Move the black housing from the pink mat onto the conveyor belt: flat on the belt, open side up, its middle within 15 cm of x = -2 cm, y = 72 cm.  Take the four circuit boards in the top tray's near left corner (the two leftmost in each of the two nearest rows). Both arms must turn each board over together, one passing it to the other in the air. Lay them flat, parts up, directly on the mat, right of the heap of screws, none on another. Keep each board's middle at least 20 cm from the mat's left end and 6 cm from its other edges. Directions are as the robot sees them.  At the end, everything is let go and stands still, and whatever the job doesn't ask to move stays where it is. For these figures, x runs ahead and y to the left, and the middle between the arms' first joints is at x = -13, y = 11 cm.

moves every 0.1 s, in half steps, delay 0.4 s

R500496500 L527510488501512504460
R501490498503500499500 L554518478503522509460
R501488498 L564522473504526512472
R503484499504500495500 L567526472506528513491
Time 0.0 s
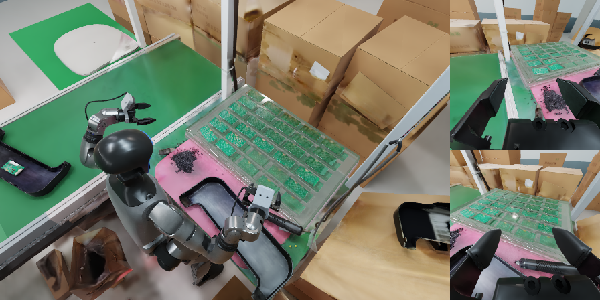C557 R535696341535530589593501463082e494711293 L427697426589527537540495408082e371706380

R503482499504500495500 L570528473506530515500
R503482499504500495500 L566526474506528515500
R501482498 L566526474504528514500
R501482498504500495500 L568530472504528514500
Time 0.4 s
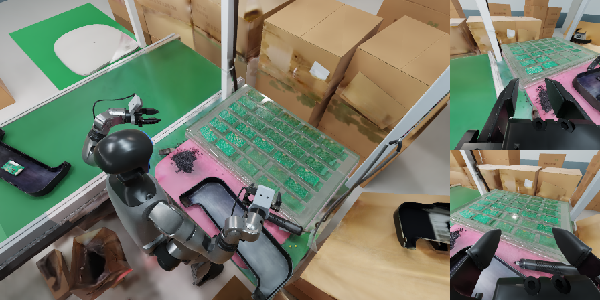C557 R535695341536529589593501462082e495711293 L436700422592531525527498404041e372705383

R501484498 L563526475504526512500
R501484498504500495500 L564530473504526514500
R500482500504498495500 L567532472504528514500
R500482500504498495500 L561530474504526514500
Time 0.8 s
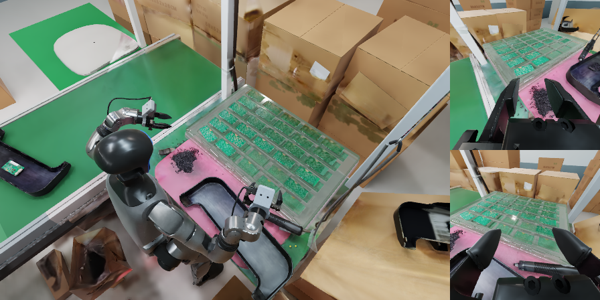C557 R535693341537527589592499462082e495710293 L448703417592538508508502400041e376702389

R500482500 L558536471502526513500
R501482498504500495500 L560536467503526516500
R501482498 L555532470504526514500
R501484498504500495500 L553536463502526518500
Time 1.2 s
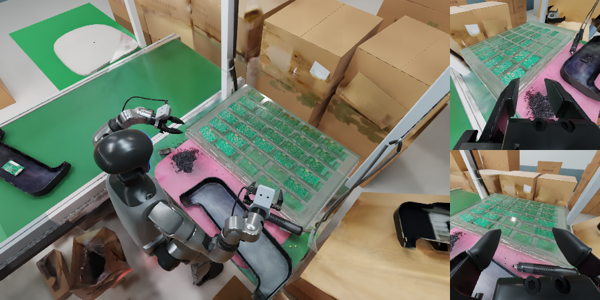C557 R536691341537525589592499462082e495709293 L459706412590543495492505400041e382699396

R500482500 L554538459504528518500
R500482500503498497500e501492492 L551532462505526516500
R501482498505498497500e501490492 L547534461505526516500
R501484498505500497500 L549530455506526515500
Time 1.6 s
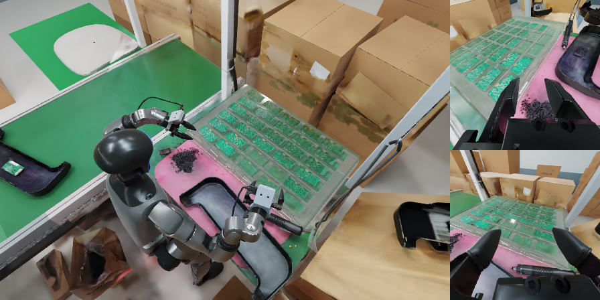C557 R536689340538522590592498462082e496708293 L471711405585549480474506404041e394698402

R500484500504500495500 L546524457506526513500
R501484498504500495500 L543522453508526513500
R501482498504500495500 L543522449508526513500
R501482498504500495500 L542518445507526511500
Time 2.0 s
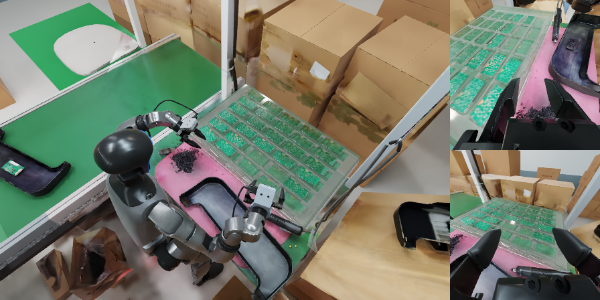C557 R536687340538520590593497462082e496707293 L479716398577556468459505409041e404699405

R500482500 L540518444507526511500
R501484498504500495500 L541518442507526511500
R503482499 L543518436509528510500
R503484499 L543518436508524507500
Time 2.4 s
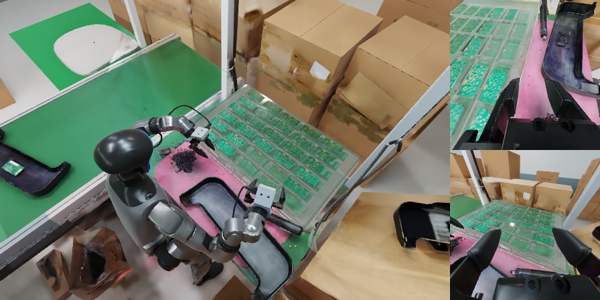C557 R536685340538518591592496462082e497707293 L488720386564563456442503419041e418699405

R501484498503498497500 L543518436508524507500
R500486500503498497500 L543518441506522506500
R500488500 L534510461507516504500
R500488500501500496500 L529512472506508500500
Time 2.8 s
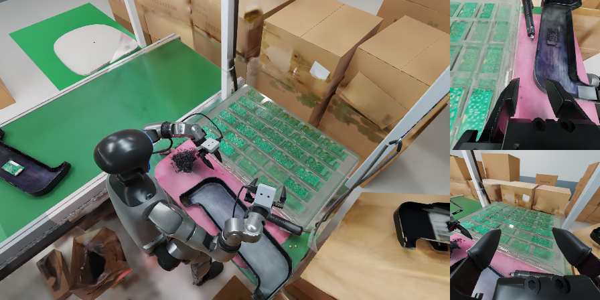C557 R536683340539516591592495461082e497706293 L493724376553567449430500428041e428699402

R498490499 L527510477505504497500
R498488499501500496500 L528508474504504495500
R497490501 L525508481506502496500
R497490501 L522502484506502496500
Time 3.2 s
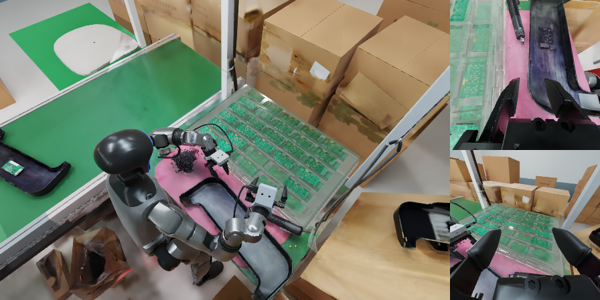C557 R537681340539514591592495461082e498706293 L499729366543571444423497436041e438699396

R498492499501498496500e498496489 L519500487504502495500
R500492500e496496488 L519496487504502495500
R500492500 L517494487504502495500
R499492502 L516496489504502495500
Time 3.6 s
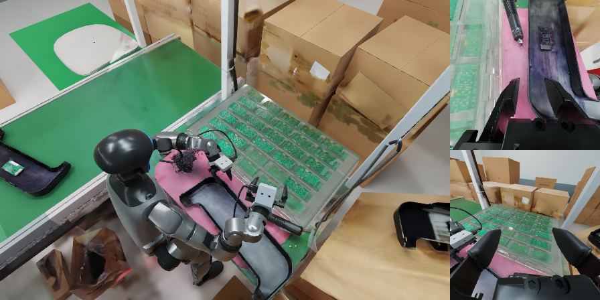C557 R537680340539513591592494461082e498705293 L502733362541572444422496438041e441700393

R500492500 L516494489504502495500
R498494499 L516492491504502495500
R498494499 L512490496504502495500
L509486499504502495500
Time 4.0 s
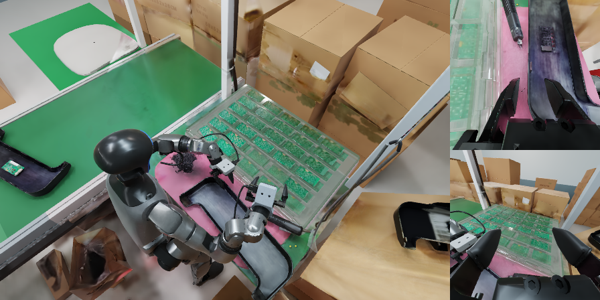C557 R537680340538513591592494462082e497705292 L504735360541572444422496438041e443701391

L509486497504504495500
L507486498504504495500
L509486499504504493500
L505488497504502495500
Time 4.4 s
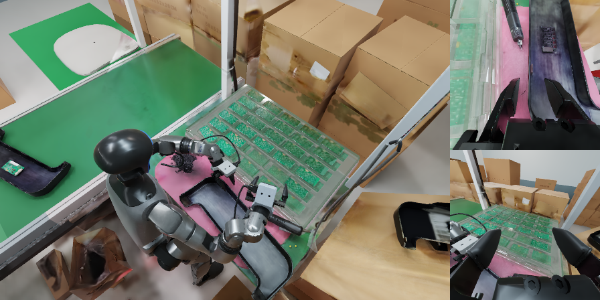C557 R537679340538513591592493462082e498704292 L505735359541572444422496438041e444701390

L503492497
L501496498
hold
hold
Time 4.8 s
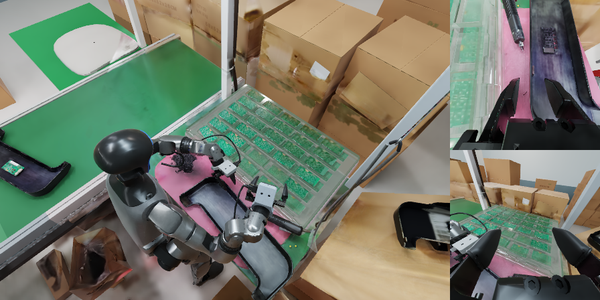C557 R537679340538512591592493462082e498704292 L506734359542572444421499439041e444700390

hold
hold
L504520495
L506538489500498500500
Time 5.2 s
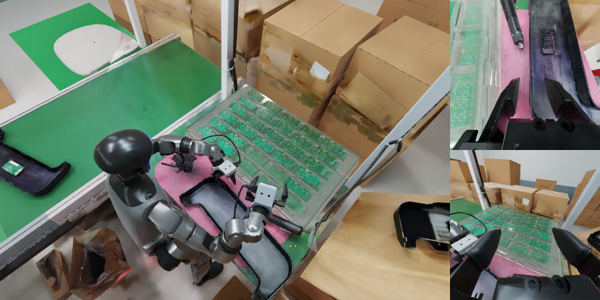C557 R537679340538512591592493462082e498704292 L506734358542572445421499439041e444701389

L504548489
L501542492
L499534497
L498532499
L497530497
L496528499
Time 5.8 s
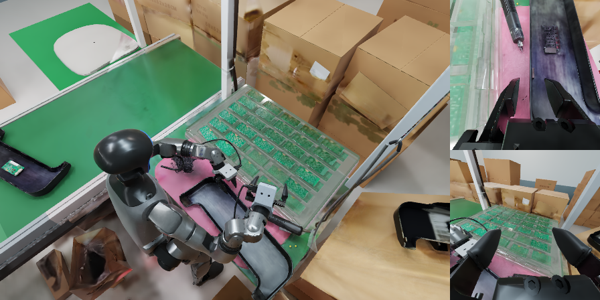C557 R537679340538512591592493462082e498704292 L507739357543572445422500438041e445703387

L497526497
L497524497
L497524497
L494520498
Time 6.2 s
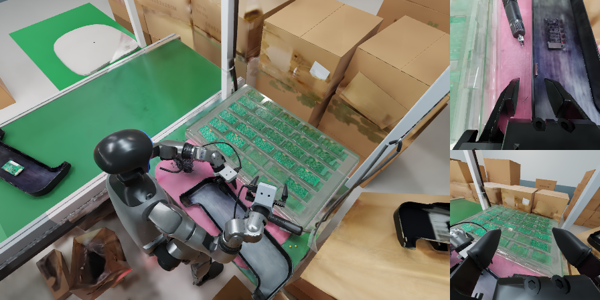C557 R537679340538512591592493462082e498704292 L507743357544572446422500438041e444704386

L494516498
L495510496
L497508497
L495508496
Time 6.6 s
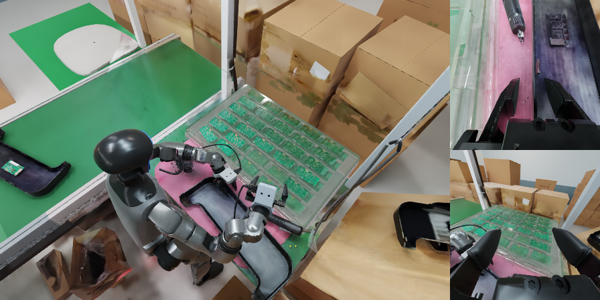C557 R537679340538512591592493462082e498704292 L507745357544572446422500438041e444706385

L495508496
L497506497
L497504497
L499502497
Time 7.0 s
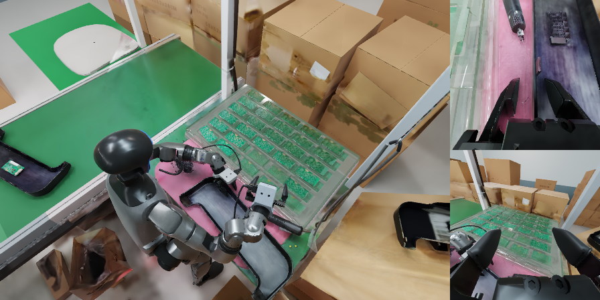C557 R537679340538512591592493462082e498704292 L507746357544572446422500437041e444706385

L499502497
hold
L498502499499498502460
L498502499499498502460
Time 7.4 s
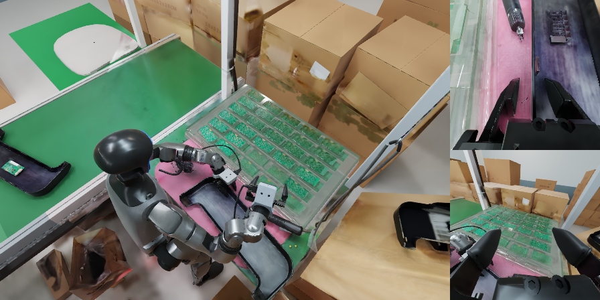C557 R537679340538512591592493462082e498704292 L507747357543572446422500438041e444706385

L499502497499500502474
L498502499500500500494
L500502500500498500495
L500502500500498500495
L500502500500498500495
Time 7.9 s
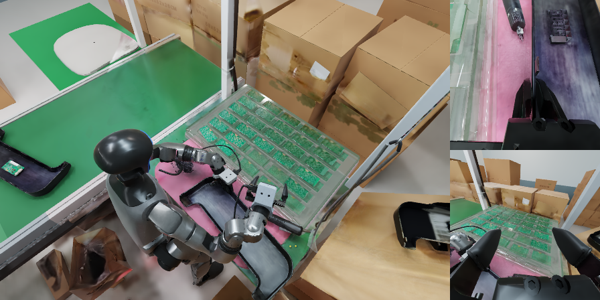C557 R537679340538512591592493462082e498704292 L507747357543572446422500438007e444706385

hold
hold
hold
hold
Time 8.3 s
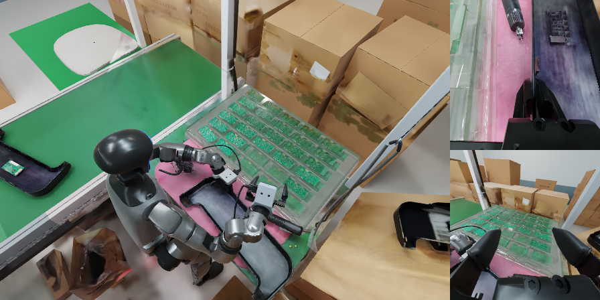C557 R537679340538512591592493462082e498704292 L507747357543572446422500438006e444705385

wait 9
L498476499492498504495
L498448499485498508495
L501410498485500508496
L507378498487500502500
L508398490489502496500
L503442486491504497500
L502474494495502496497
L507478498496502494497
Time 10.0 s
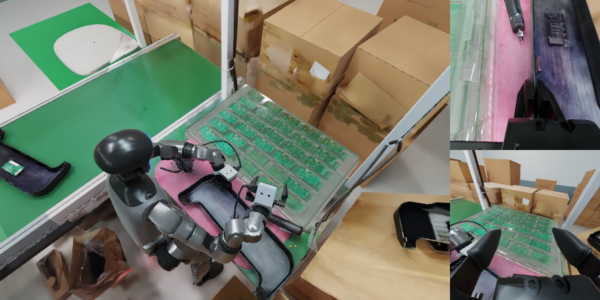C557 R537679340538512591592493462082e498704292 L506737359540573444424493436005e445703387

L507476498496502492497
L508476496496502492497
L505482497497502495497
L503488497
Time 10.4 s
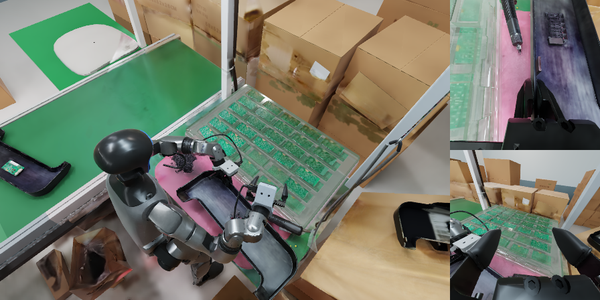C557 R537679340538512591592493462082e498704292 L506733357539572442423491437005e446699388

L501494498
hold
hold
hold
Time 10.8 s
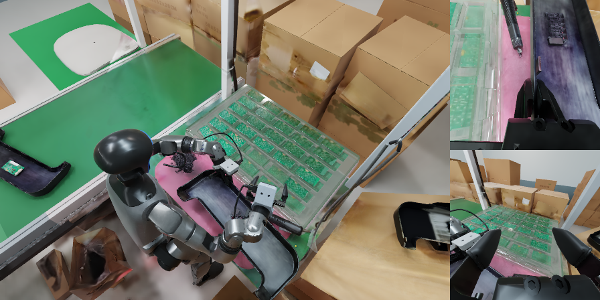C557 R537679340538512591592493462082e498704292 L506730357540570441423492437005e446699388

hold
L490490528500490500497
L480480554501482503497
L473474573501474503497
L478484545501482504497
L475484544499482504497
L470484551499480502497
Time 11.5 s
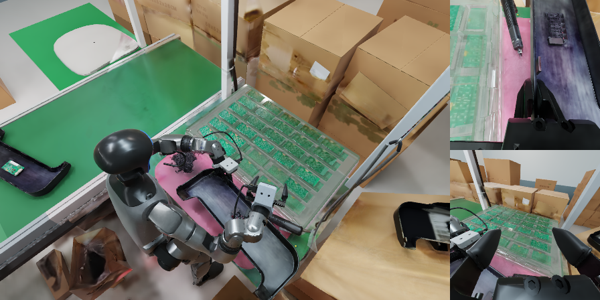C557 R537679340538512591592493462082e498704292 L506729359542570442424492435004e445698390

L464480570499474502497
L476486547499482502497
L472486545497480501497
L465486554497478501497
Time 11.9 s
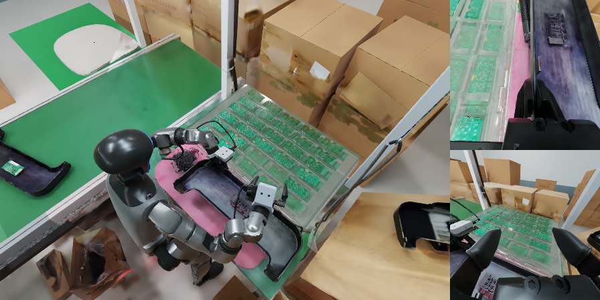C557 R537679340538512591592493462082e498704292 L501725369548571448433492427004e439697395

L455484571500470500497
L470488551500478500497
L466488544498480499497
L460490550498476499497
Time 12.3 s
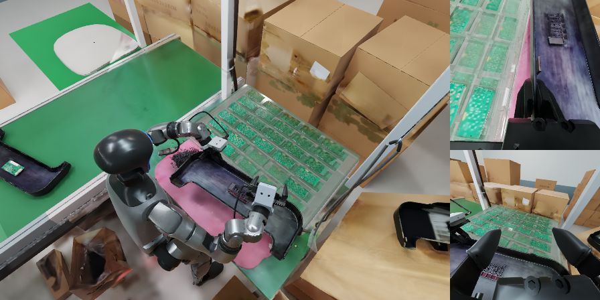C557 R537679340538512591592493462082e498704292 L496722379553572455443491419004e433697400

L447490569500468500497
L465492547502476501497
L463490540500480500497
L455494546498476499497
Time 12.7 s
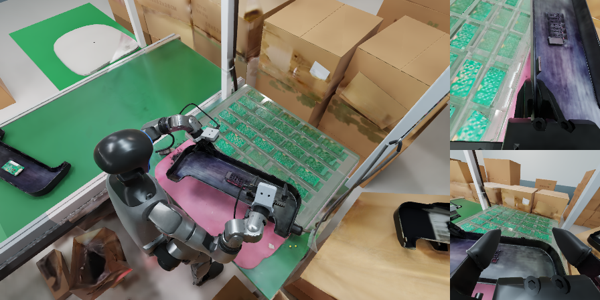C557 R537679340538512591592493462082e498704292 L490719389559571462454491412004e426697403

L440496564500468500497
L438494564500466500497e435494505
L438490559501468498497e434490501
L437492555500468500497
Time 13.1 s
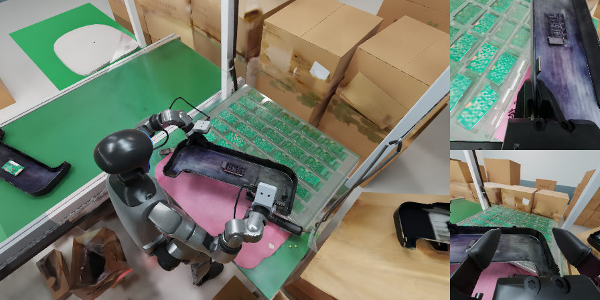C557 R537679340538512591592493462082e498704292 L481717398564572472469491405004e417698405

L438494551499470497497
L433494553501468498497
L433494555503466499497
L431492553503466499497e432484481
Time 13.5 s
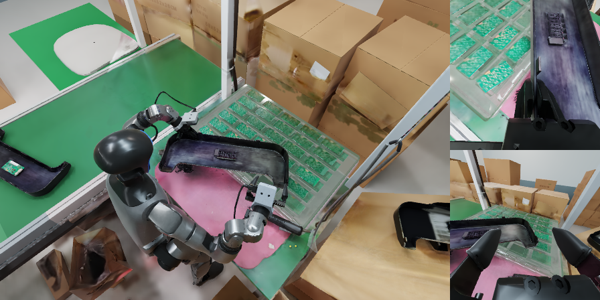C557 R537679340538512591592493462082e498704292 L470717409568572485488491401004e405697406

L428492552501466498497e429478478
L428494552501466496497
L434490545501468492497
L431486548504468493497
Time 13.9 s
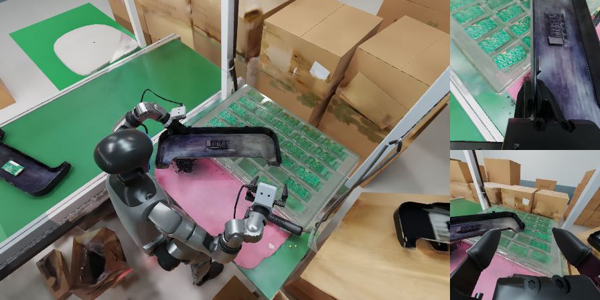C557 R537679340538512591592493462082e498704292 L459717416569572496504490401004e397697404

L424486550507466498497
L421488547507466498497e451486469
L418490548506466500497e454486468
L419490545504466499497
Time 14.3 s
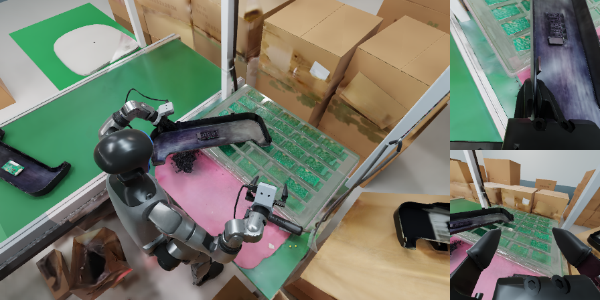C557 R537679340538512591592493462082e498704292 L445718423568572510526488404004e385696399

L452482535506478496497
L445488532507476498497
L428500531503472503497
L410504535501466504497
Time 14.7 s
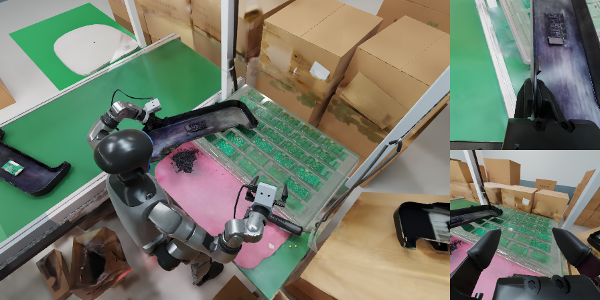C557 R537679340538512591592493462082e498704292 L433718429565573521542489410004e378695394

L436498527503476503497e476486477
L437496525504476501497e477484475
L431496523504474501497
L416494529504470501497
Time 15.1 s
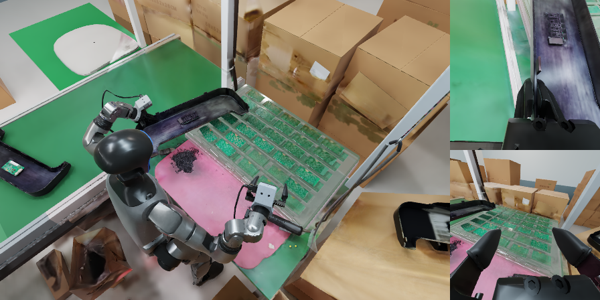C557 R537679340538512591592493462082e498704292 L423717433563571531553489416004e374696390

L435496524503478503497
L432498521503476505497
L424498519501474503497
L406500521501468504497
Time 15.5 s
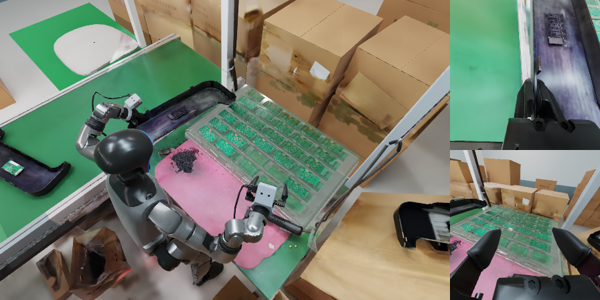C557 R537679340538512591592493462082e498704292 L412717436558571540565489425004e370695385

L429500516500476506497
L430498512501476504497
L423498510501474504497
L401500513500466506497
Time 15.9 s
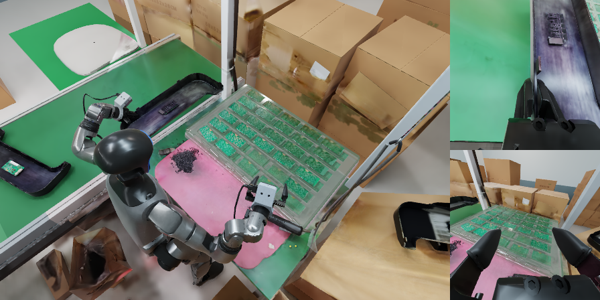C557 R537679340538512591592493462082e498704292 L401717439552571548575489435004e368694382

L427500509499476508497
L430498506500478506497
L423498502500476506497
L402498503500466506497
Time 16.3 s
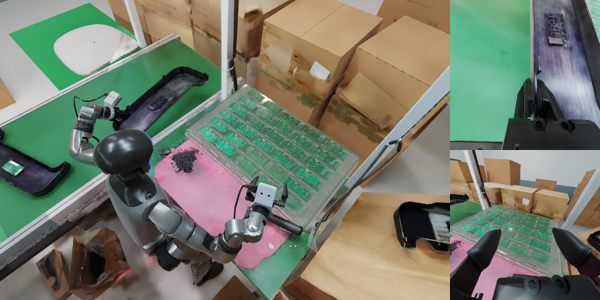C557 R537679340538512591592493462082e498704292 L388716441544570556585488448004e366694379

L395500498497464508497
L398500497498464506497
L405500495497468508497
L405506489497466508497
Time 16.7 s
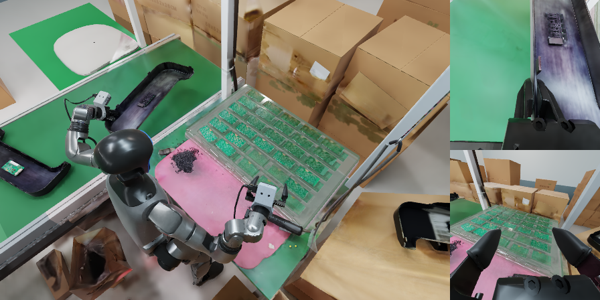C557 R537679340538512591592493462082e498704292 L377716442535570562591488461004e365693376

L404510484497464508497
L415510484497466509497
L415520482497464509497
L418530479497464509497
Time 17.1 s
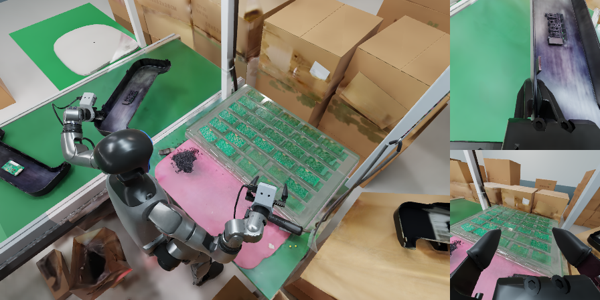C557 R537679340538512591592493462082e498704292 L364716442525570567596487477004e364692375

L427530478495468509497
L434538478494468511497
L439546480497470509497
L439550480496470511497
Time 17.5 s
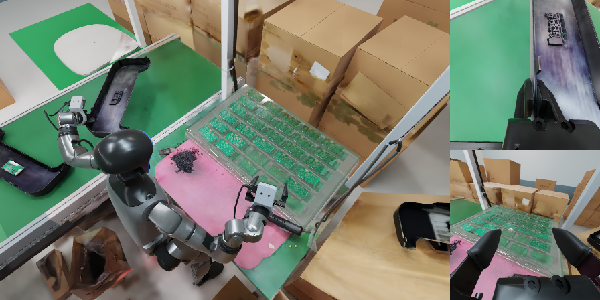C557 R537679340538512591592493462082e498704292 L350720439510570571599486499004e364695373

L442556478494470513497
L449558481494474513497
L451558481494476513497
L459534484493484515497
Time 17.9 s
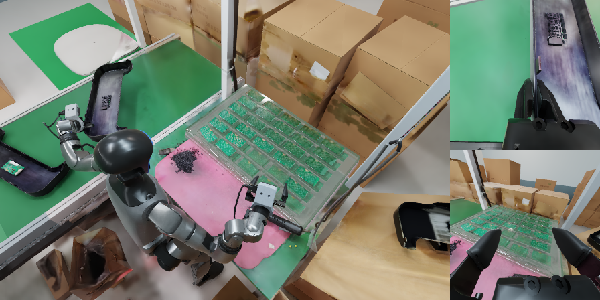C557 R537679340538512591592493462082e498704292 L343728437500570571598485516004e365700371

L468526489493492515497
L475522494496496513497
L477526494496496513497
L476518490494498513497
